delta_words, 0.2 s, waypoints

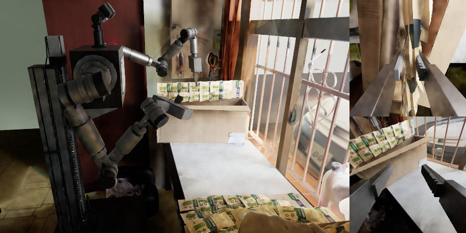R 49 365 1101, 47 32 82, 81 22 -55, 44. L 131 351 1524, 9 100 1, 14 0 -99, 17. Camera 717, 0 34 94, 100 0 0

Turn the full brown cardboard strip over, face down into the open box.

R left 1 up 2 away 2 tipaway 0 open 1 L down 24 tipaway 0 close 15
